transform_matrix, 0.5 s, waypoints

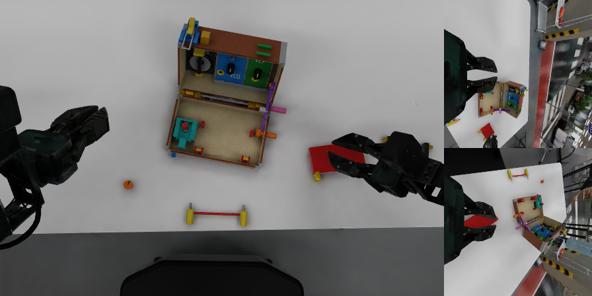R 441 -242 77, 39 55 -74, 86 -50 8, 19. L 472 205 201, 66 -30 -69, -19 -95 24, 14. Camera 303 -1 843, 17 -1 -98, 2 -100 2
right matrix: 0.325 0.862 0.389 0.441 0.668 -0.500 0.551 -0.242 0.670 0.081 -0.738 0.077; gripper: 0.019
left matrix: 0.726 -0.189 0.661 0.472 0.026 -0.953 -0.301 0.205 0.687 0.235 -0.688 0.201; gripper: 0.014

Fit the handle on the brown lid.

right matrix: 0.315 0.899 0.305 0.441 0.766 -0.431 0.477 -0.278 0.560 0.083 -0.824 0.075; gripper: 0.025
left matrix: 0.706 -0.212 0.676 0.428 -0.068 -0.970 -0.233 0.244 0.705 0.119 -0.699 0.198
